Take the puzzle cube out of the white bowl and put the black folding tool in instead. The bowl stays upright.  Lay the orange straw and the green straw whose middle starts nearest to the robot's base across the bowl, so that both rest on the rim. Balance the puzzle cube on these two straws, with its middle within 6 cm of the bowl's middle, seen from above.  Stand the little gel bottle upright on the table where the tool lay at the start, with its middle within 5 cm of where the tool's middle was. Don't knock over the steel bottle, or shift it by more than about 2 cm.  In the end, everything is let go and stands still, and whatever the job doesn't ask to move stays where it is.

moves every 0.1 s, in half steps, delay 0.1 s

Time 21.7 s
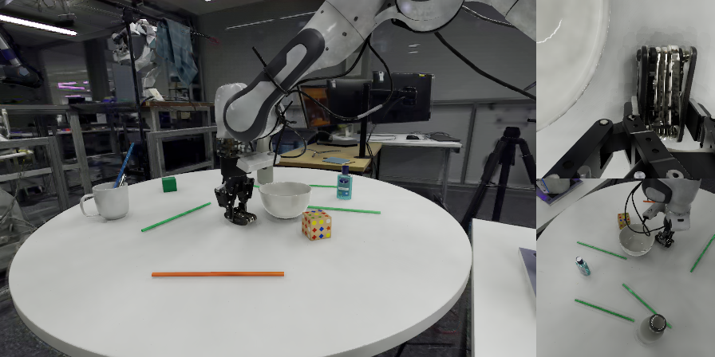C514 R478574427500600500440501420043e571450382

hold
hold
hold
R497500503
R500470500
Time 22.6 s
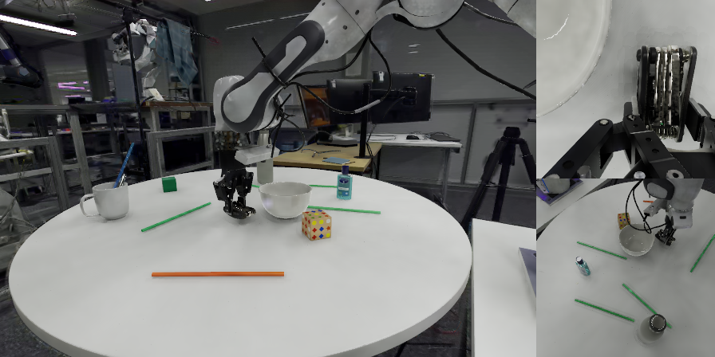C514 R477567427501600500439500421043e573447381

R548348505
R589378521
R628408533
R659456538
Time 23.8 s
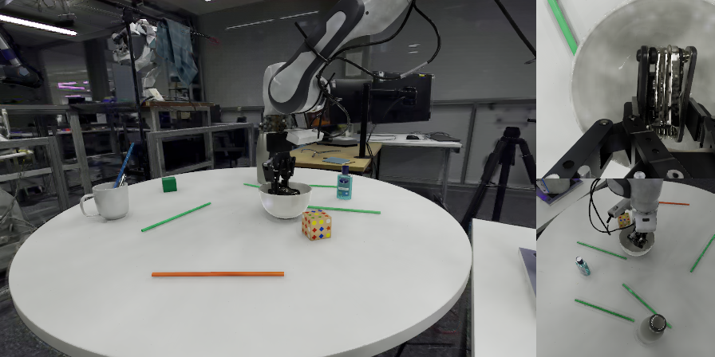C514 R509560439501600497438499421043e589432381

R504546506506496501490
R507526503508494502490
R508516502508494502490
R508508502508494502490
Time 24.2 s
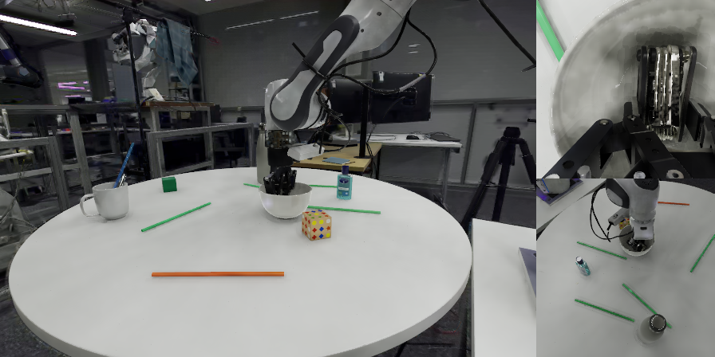C514 R509571438501600496438497422043e586436384

R509504500508494502490
R508502502508494502490
R508502502509494500490
R508502502509494500490
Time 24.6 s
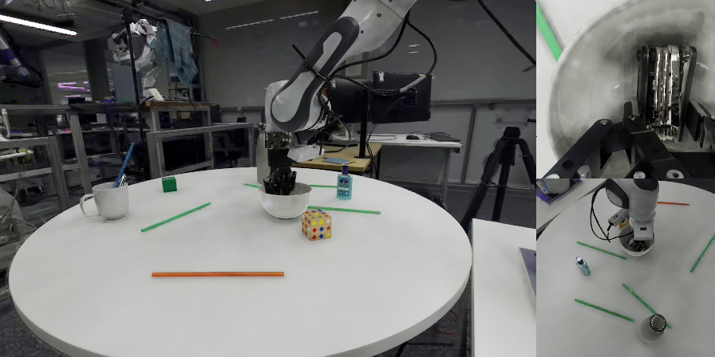C514 R509571438500600496438497422043e586436384

R508502502509494500490
R509500500506496501490
R510496498
R510496498
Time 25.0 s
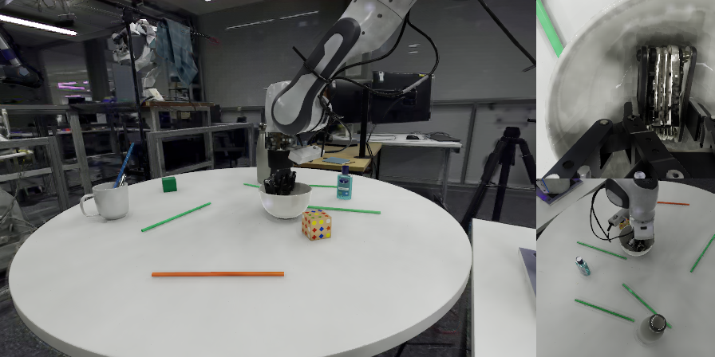C514 R509572439500600499439499420043e586436384

R508496497
R505496498
R503498499
hold
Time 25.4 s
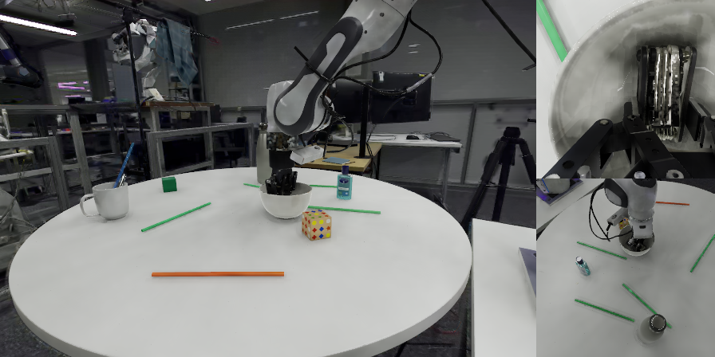C514 R510572438500600500440500420043e586435383

hold
hold
R500500500498500499514
R500498500498500499508
R500498500498500499508
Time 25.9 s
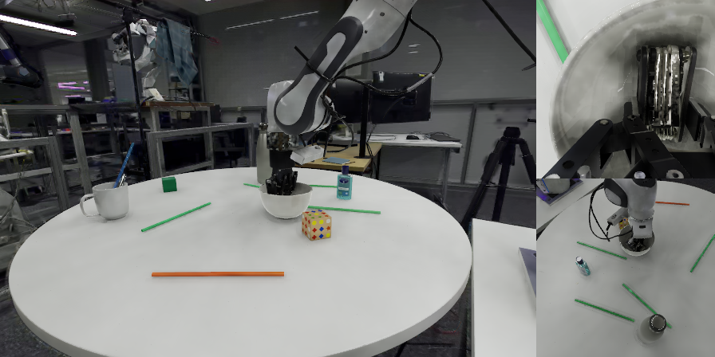C514 R510571438500600500440500420046e587435383

hold
hold
R501504498
R501504498
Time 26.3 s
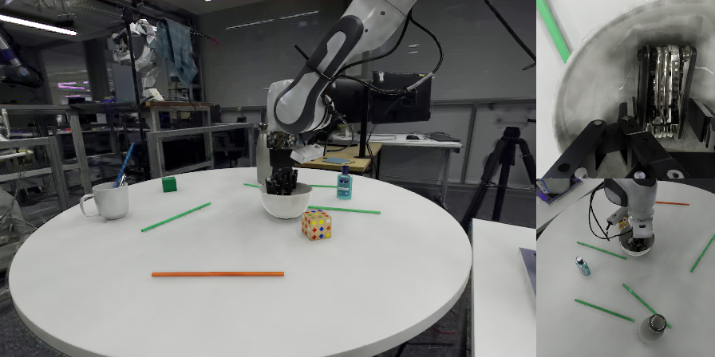C514 R510571438500600500440500420051e587435383

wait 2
R497502501
R497502501
R501474498
R504444495500496500500
R519400498500490500500
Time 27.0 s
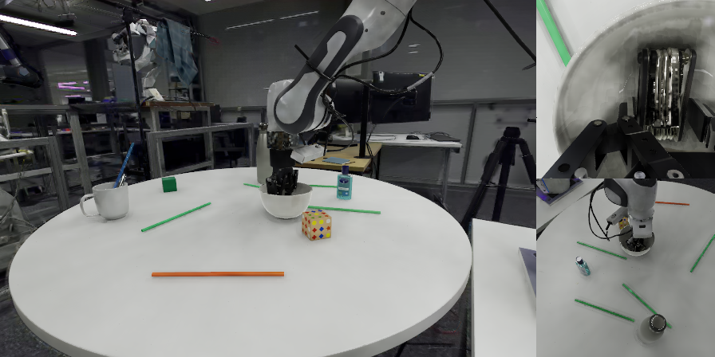C514 R511570438501600500440500420051e587434382

R531364499499484502500
R560360503499478502487
R586374504499476502487
R621422501499474502490
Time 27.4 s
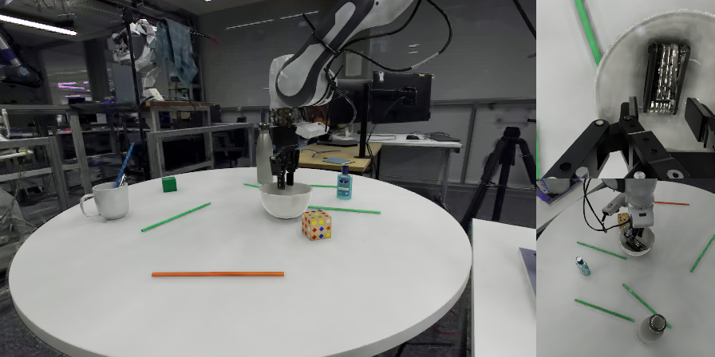C514 R515553441501600501446501416043e594427378

R642466497497472503500
R652518495497472503500
R649552496498470504500
R623580501499474506500
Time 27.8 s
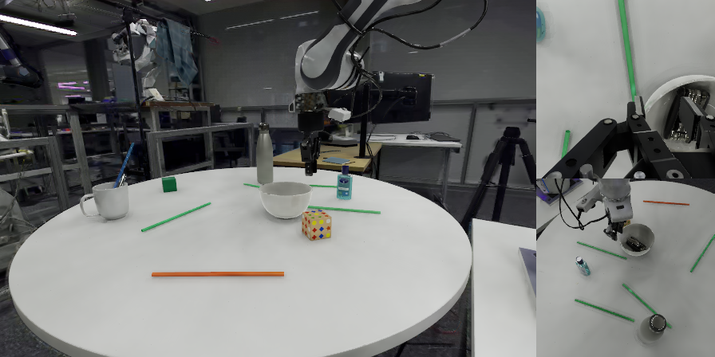C514 R535548443503600499459501409038e604420373

R599596506501476507500
R564592501501482507500
R537586495501486507500
R512560497504492506500
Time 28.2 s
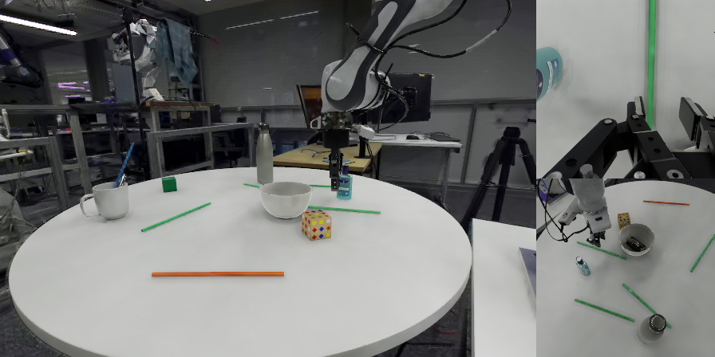C514 R551560444503600498469499405038e607420375

R500534500504496506500
R496514505505496504500
R496504509505498504500
R496502509505498504500
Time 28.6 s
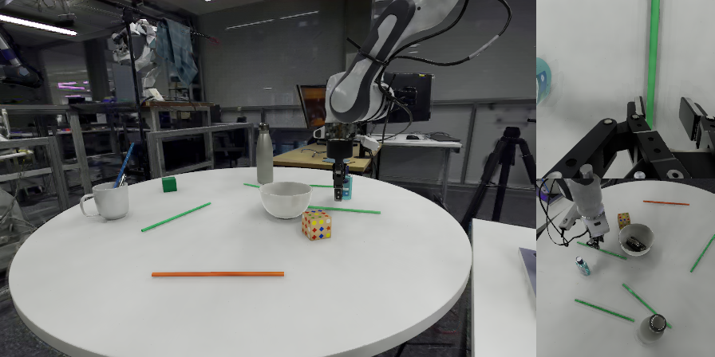C514 R553566442502600498471499404038e606421378

R496502509505498504500
R497502505
hold
hold
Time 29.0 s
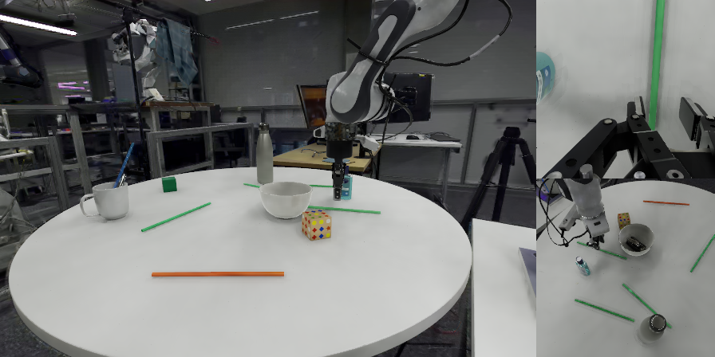C514 R552566444501600500472500404038e606421378

hold
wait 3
R497506501
R497512501
R497516503
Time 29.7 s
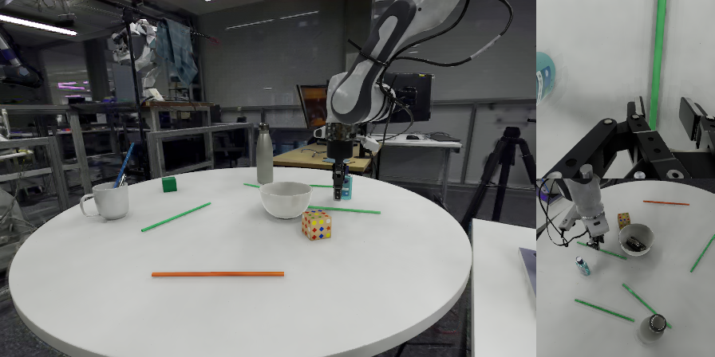C514 R552566444500600500472500404038e606421378

R497520503
R498522504
R497522503
R496522505
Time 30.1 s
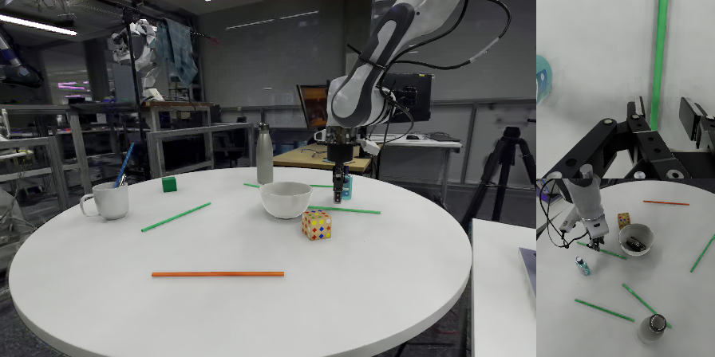C514 R553569443500600500472500404038e605422379

R496520505
R496518505
R495518506
R495518506
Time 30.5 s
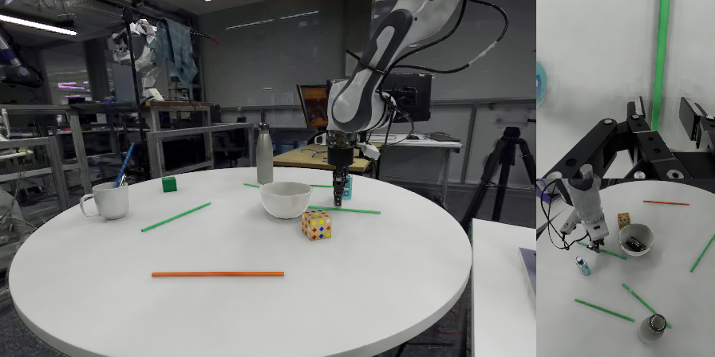C514 R553572443500600500471499404038e604424381

R495518506
R493516506
R493514506
R492512507
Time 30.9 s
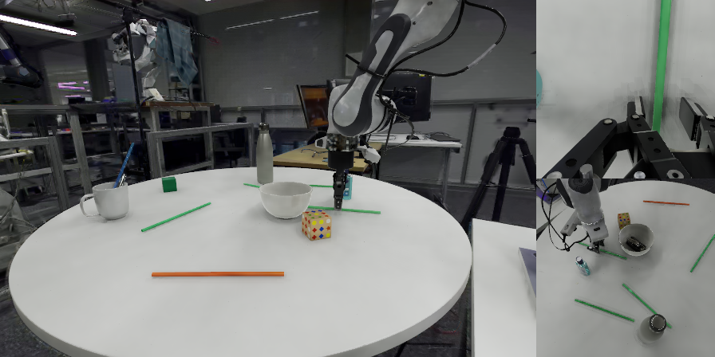C514 R553574443499600499471499404038e604425382

R494512508
R494512508
R493514510
R493514510
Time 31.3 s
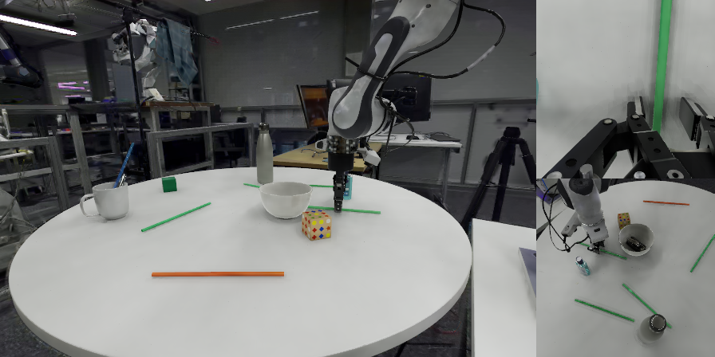C514 R553575443499600499471499404038e603425383

R491510509
R491510509
R491510509
R493510510
R493510510
R493510510
R494510508
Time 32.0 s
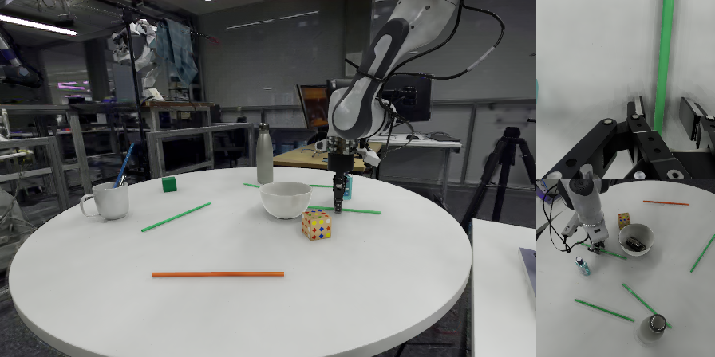C514 R553576443499600500471499404038e603426383

R500500500
R500500500500500500500
hold
hold
R500500500500500500463
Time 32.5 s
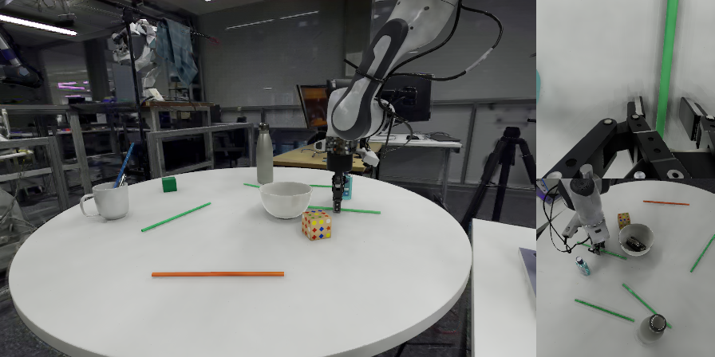C514 R552576444499600500472500404038e603426383

R500500500500500500463
R501500498500500500466
R502502496500500500475
R503502497500500500485
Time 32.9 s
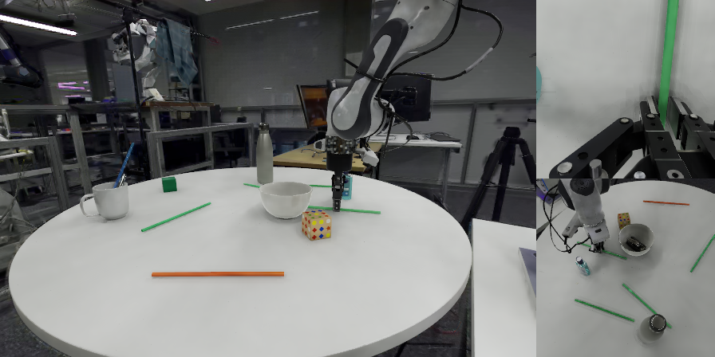C514 R552575444499600501472500404012e603426383

R503502497500500500493
R503502497500500500493
R503502497500500500493
R503502497
R503502497
R503502497
R503502497
R509474504
R517444510
R517408510
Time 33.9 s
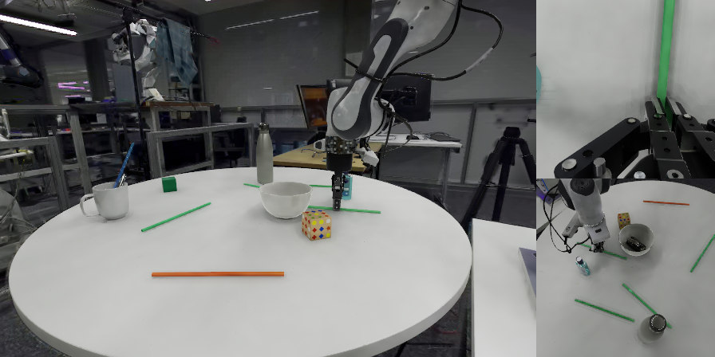C514 R552575444499600501472500404007e603425383

R516378508498500499493
R503348499496502498493
R489332491
R443350480496508500493
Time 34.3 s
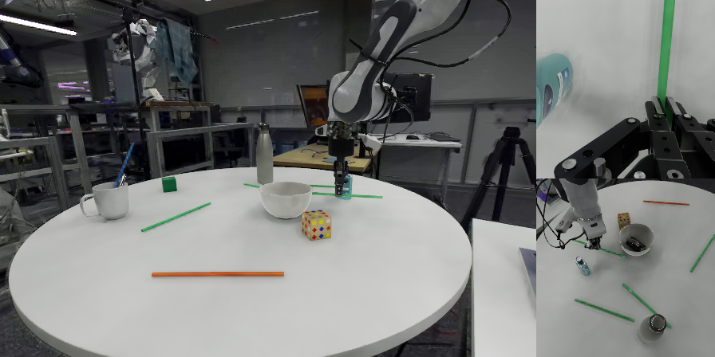C514 R554562447500600502472502404007e607421377

R403372475496512500493
R366420467496518500493
R339458461495520502493
R339498463495520502493
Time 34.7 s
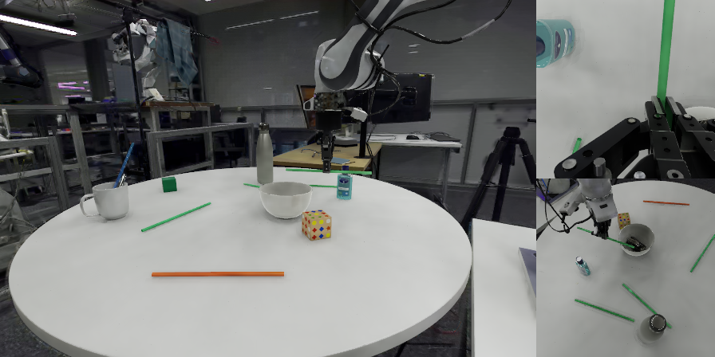C514 R541545445500600502468502405007e608417370

R344524470494520499493
R376542487495516497493
R403548501495512496493
R440540510497510497493
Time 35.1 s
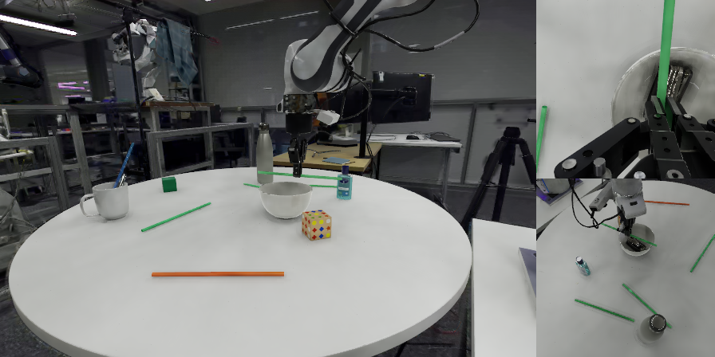C514 R521547440499600501462501408007e600421373

R466530511497508497493
R486516507499506497493
R496506500
hold
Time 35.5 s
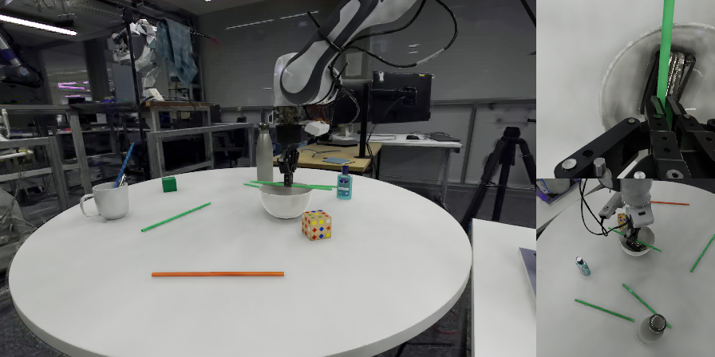C514 R515555440500600500459500409007e595427379

hold
hold
hold
hold
hold
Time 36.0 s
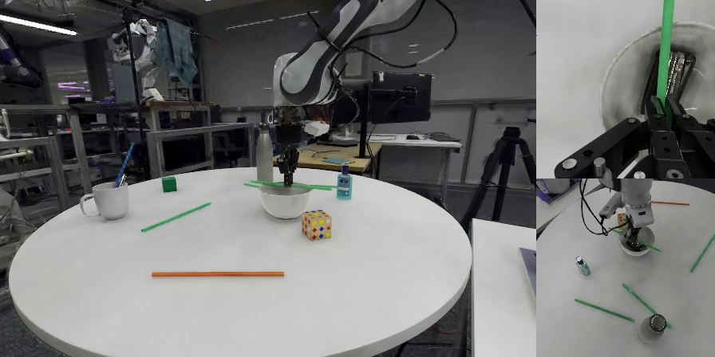C514 R515555440500600500458500409007e595427378

hold
hold
R499498497500500500518
R501498498500500500518
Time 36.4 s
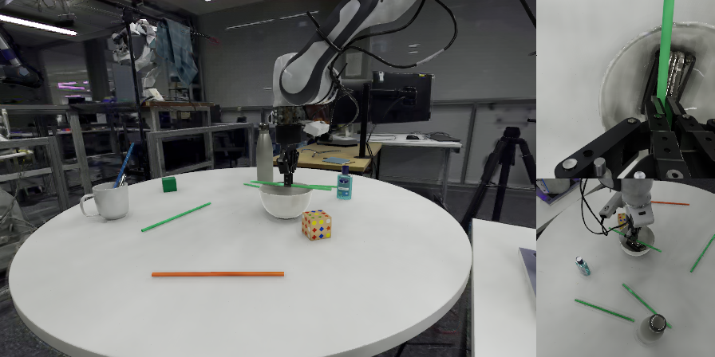C514 R515555440500600500458500409007e594427378

R499498497500500500517
R500496500500500500508
R499492502
R499492502
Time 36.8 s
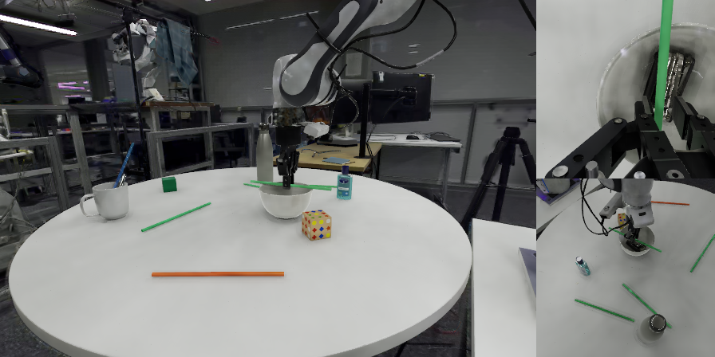C514 R515556440501600500458500409025e594427378

R499492502
R499492502
R499492502
R500494500
R501494498
R502468490
R504442482498498499500
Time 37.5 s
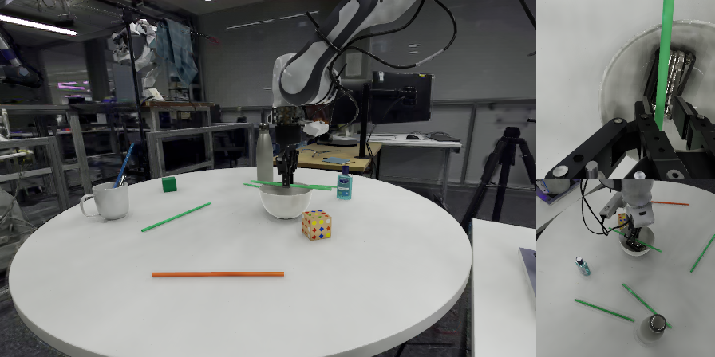C514 R514555440500600500458500409025e594427378

R486430449498494499500
R467426419498490499500
R449452377496484500500
R440480349496482500500
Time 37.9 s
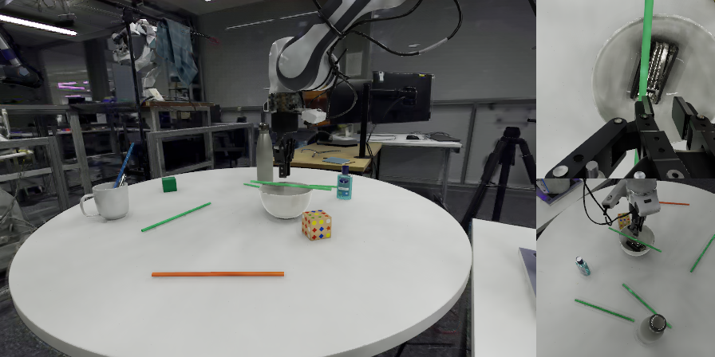C514 R511545436500600502461502408025e596424374

R440512338495480497514
R445532338495480497514
R448544346496478498511
R445550356498476499500
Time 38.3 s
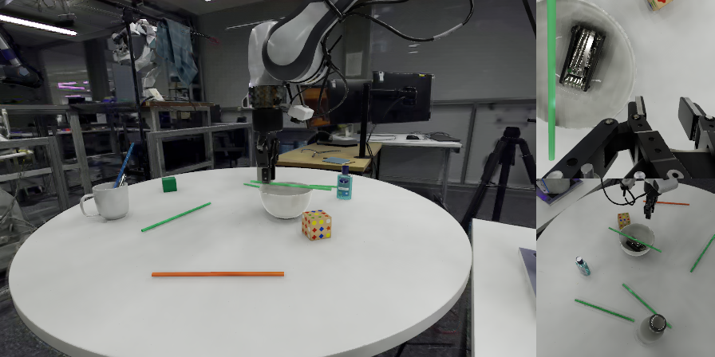C514 R501544415500600501470501405036e594422368

R442560363500476500500
R437566365499476502500
R434574366499478502500
R432576365499478502500
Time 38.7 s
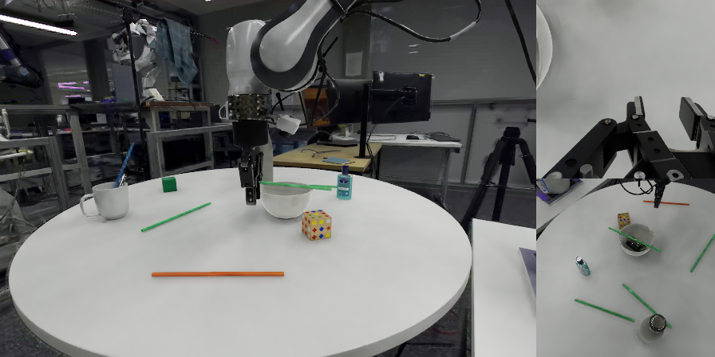C514 R491551390501600500484500401038e588424363

R431576372499480502500
R427574376499482502500
R433564401499488502500
R441556422497492501500
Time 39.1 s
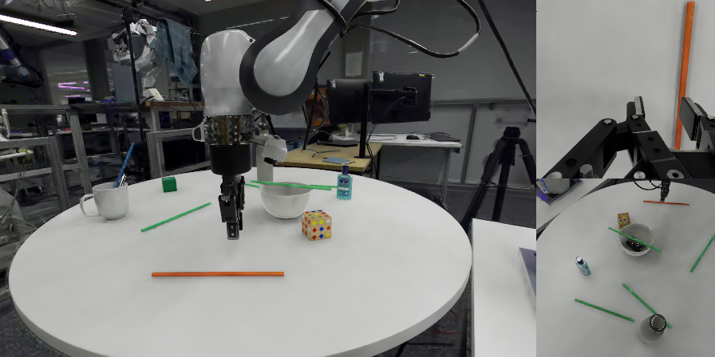C514 R484559371501600501494501400038e581428361

R457540458
R470526484
R480516500
R485512504
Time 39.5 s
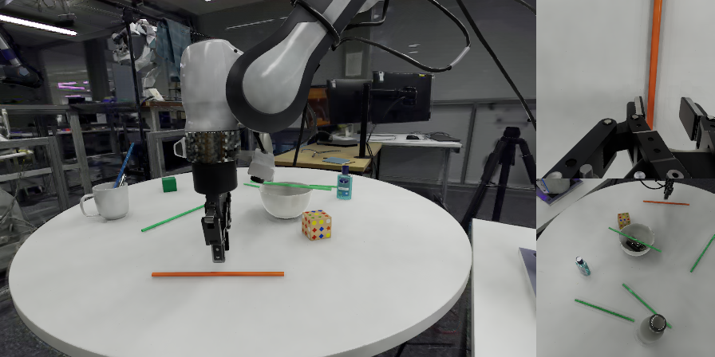C514 R478565361501600500497500400038e575433360

R490510502
R496508500
R498506499
hold
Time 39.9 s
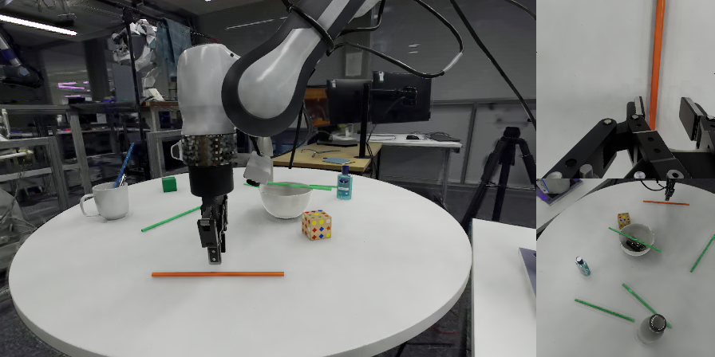C514 R476566362501600500497500400038e574434360

hold
hold
R501496498
hold
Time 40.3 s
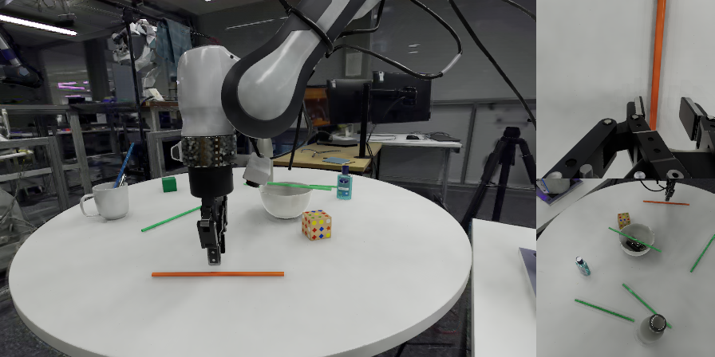C514 R476567362501600500497500400038e573434361

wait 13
R502504501
R502510501
R501514503
R501520503
R501526503
R499530502
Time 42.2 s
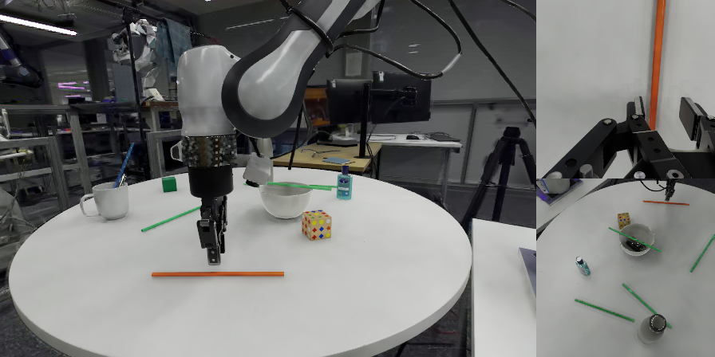C514 R476567362501600500498500400038e573434361

R499532502
R497534501
R497532503
R497532503
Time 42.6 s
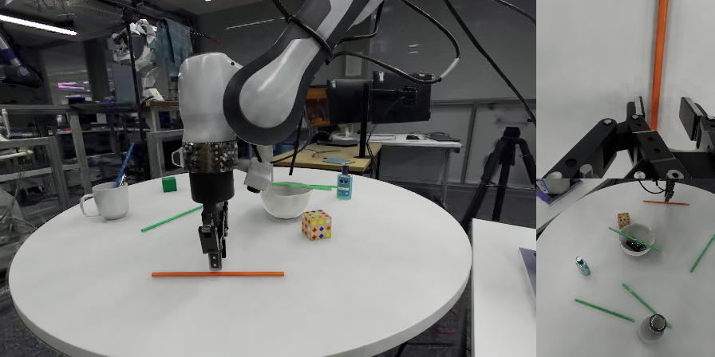C514 R476569362501600499498499400038e572436362

R497532503
R495528502
R496526500
R494524499
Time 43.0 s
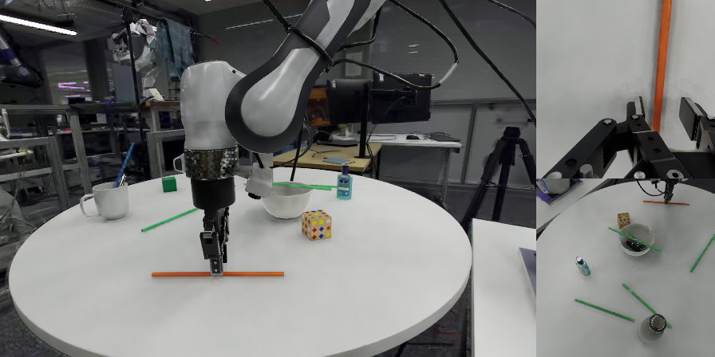C514 R477572362501600499498499400038e571437362

R493524501
R493524501
R493524501
R493526501
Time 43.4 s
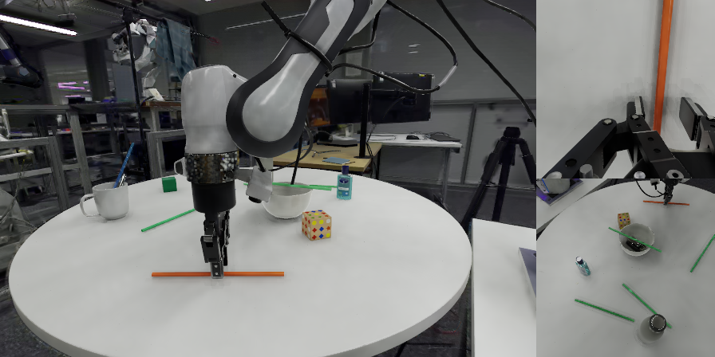C514 R477574362501600499498499400038e571438362

R493526501
R493526501
R491522500
R491518500
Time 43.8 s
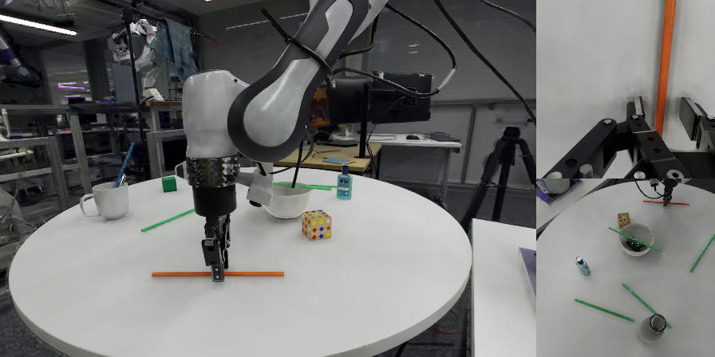C514 R477575362501600499498499400038e570438363

R491514500
R491514500
R491514500
R491512500
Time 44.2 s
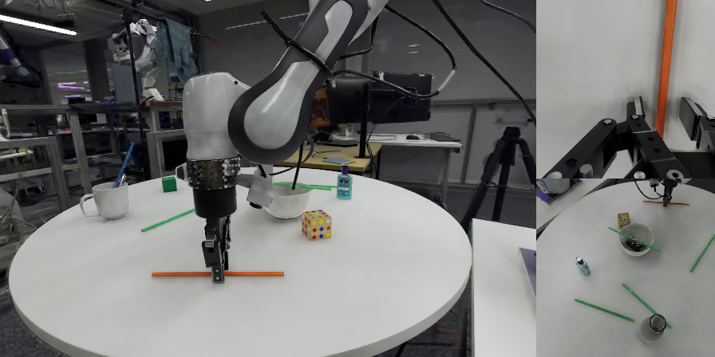C514 R477576362501600499497499400038e570439363

R491512500
R494510499
R496510500
R500510500
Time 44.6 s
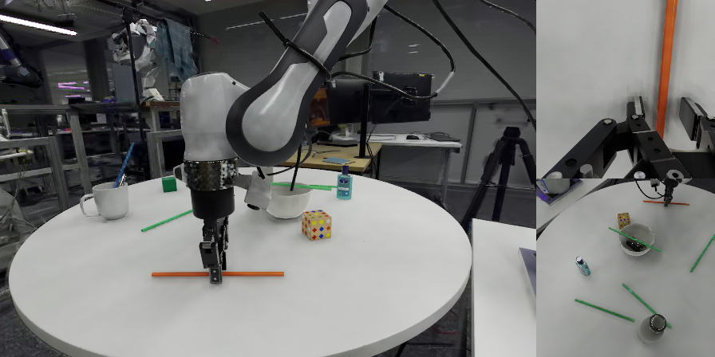C514 R476576362500600500497500400038e569439362

R500510500
R500500500
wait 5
R503500499500500500462
R503500499500500500462
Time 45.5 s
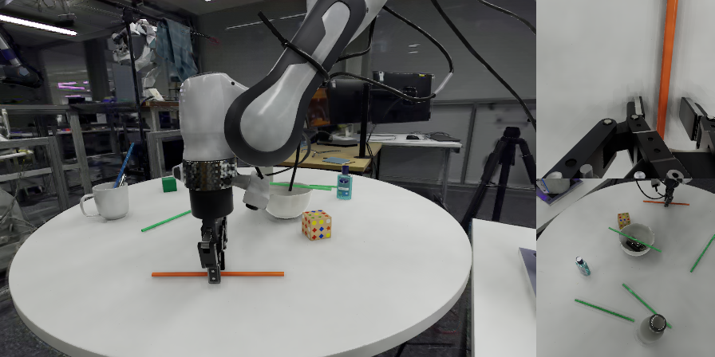C514 R475576362500600500497500400037e569439362

R504500500500500500465
R506498501501500498475
R509496500501500498484
R509496500501500498493
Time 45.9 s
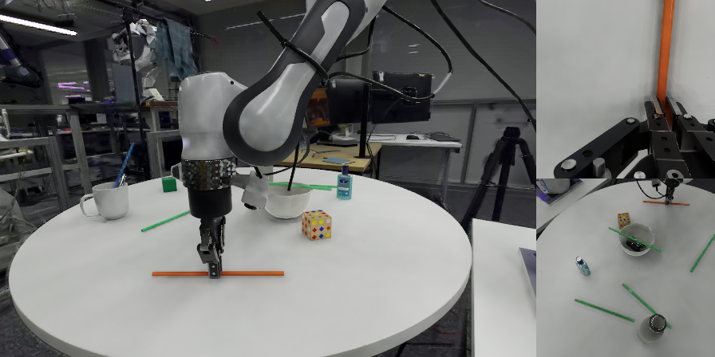C514 R475576362499600500497500400008e569440362

R509496500501500498493
R509496500501500498493
R509496500
R509496500
R509496500
R509496500
R518472508
R527448517501504498493
R541422554499508497493
R556398589499514497493
